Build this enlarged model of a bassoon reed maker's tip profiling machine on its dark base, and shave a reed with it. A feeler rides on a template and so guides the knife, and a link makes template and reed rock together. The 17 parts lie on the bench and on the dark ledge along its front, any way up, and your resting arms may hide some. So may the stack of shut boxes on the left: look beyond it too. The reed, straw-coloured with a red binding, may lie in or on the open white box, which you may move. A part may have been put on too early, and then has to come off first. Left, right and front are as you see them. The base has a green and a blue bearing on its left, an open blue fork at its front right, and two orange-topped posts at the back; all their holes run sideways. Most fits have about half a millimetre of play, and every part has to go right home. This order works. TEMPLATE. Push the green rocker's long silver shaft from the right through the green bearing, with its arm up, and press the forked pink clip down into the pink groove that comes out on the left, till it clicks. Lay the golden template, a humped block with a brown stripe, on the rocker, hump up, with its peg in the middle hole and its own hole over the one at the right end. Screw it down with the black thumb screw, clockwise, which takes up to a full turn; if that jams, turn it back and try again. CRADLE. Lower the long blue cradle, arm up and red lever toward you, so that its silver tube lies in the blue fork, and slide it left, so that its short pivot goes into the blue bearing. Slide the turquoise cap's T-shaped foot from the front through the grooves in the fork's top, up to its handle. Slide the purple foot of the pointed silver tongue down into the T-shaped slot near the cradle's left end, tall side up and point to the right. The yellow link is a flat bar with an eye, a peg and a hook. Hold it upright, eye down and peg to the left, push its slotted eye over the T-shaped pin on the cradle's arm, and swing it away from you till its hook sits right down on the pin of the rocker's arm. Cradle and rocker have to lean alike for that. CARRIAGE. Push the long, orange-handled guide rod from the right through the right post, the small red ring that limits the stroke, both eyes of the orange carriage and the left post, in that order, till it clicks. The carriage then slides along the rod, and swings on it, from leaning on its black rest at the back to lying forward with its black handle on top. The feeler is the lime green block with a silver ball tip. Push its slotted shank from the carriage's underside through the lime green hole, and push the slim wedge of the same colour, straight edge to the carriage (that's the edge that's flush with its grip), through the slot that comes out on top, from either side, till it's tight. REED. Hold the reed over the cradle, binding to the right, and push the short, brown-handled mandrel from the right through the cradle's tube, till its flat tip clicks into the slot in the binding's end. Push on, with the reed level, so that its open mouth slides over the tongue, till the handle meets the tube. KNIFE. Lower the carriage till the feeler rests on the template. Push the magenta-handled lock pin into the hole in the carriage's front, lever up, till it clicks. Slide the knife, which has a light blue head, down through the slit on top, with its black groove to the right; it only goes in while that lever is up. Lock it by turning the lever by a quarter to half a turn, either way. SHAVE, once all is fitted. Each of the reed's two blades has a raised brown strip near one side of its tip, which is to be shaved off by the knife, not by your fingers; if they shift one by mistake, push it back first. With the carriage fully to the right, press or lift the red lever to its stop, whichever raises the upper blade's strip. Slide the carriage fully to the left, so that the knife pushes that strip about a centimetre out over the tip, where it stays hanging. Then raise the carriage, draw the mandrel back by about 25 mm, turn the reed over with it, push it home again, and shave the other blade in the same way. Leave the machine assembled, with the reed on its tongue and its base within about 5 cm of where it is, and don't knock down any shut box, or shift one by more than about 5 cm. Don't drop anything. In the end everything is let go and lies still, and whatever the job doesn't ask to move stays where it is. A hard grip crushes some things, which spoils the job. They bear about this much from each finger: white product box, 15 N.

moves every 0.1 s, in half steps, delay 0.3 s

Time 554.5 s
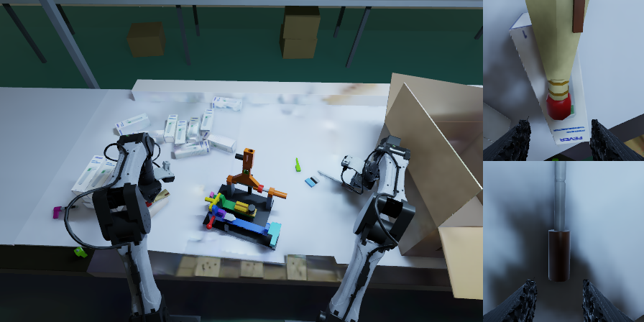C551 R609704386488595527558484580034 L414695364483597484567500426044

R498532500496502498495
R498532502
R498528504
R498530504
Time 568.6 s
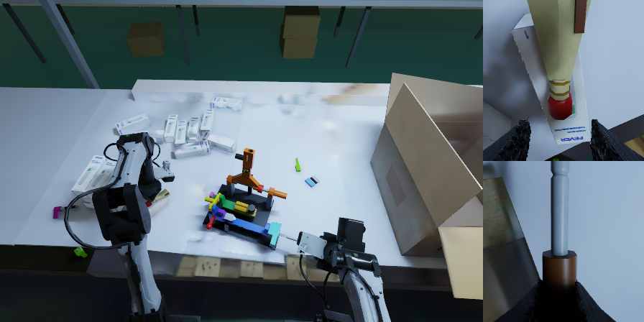C551 R560698321491588547530457585020 L414695364483597485567500426044

R498498504
R498498504
R498498504
hold
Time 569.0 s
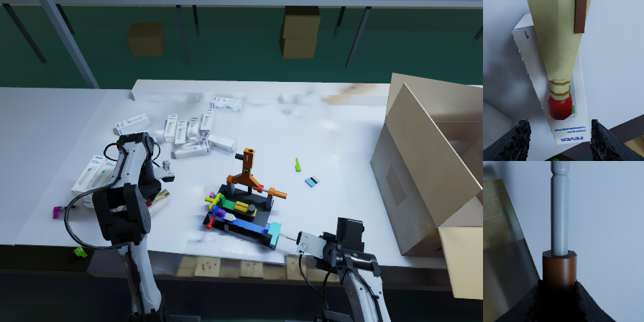C551 R559698321492588547530458585020 L414695364483597485567500426044

hold
hold
hold
hold
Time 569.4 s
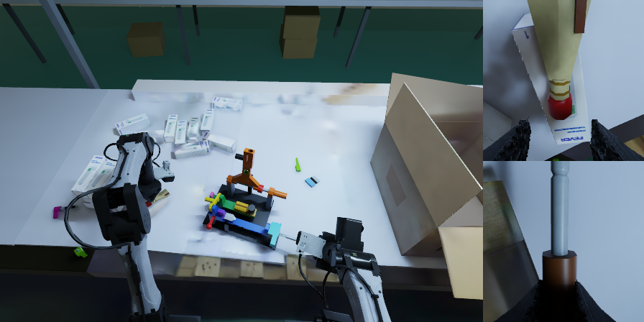C551 R559698321491588547530458585020 L414695364483597485567500426044

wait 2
R488498507
R477498511
R467498514
R467498512
R468500510498504502490
R468500510
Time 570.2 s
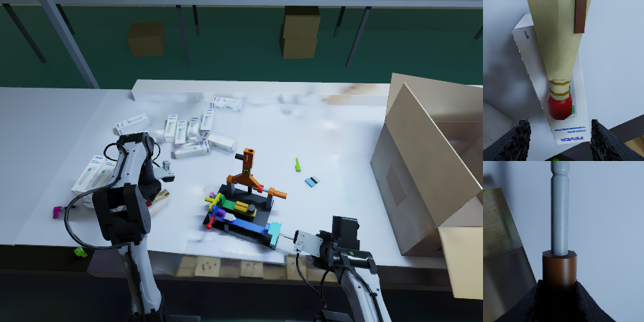C551 R556698322491588547529457586020 L414695364483597485567500426044

R478500507
R480500507
R480498507
R478498509
